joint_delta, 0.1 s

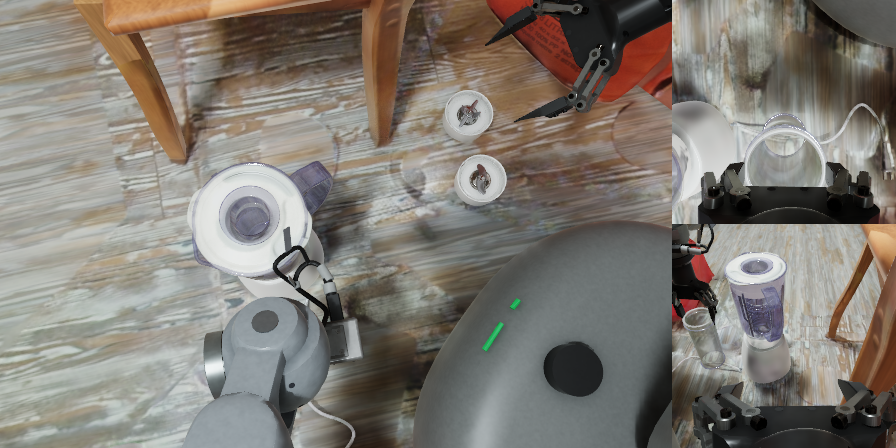R joints 36 0 -97 122 57 -12 -18, 381 -184 390, 43 64 -64, 83 -56 0, 96. L joints -17 -43 88 -99 6 18 55, 374 203 195, -1 1 -100, -77 64 1, 72. Camera 345 157 1007, 12 -15 -98, -77 -64 0

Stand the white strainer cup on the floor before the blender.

R500500500500500500500501 L526449473478499571512459
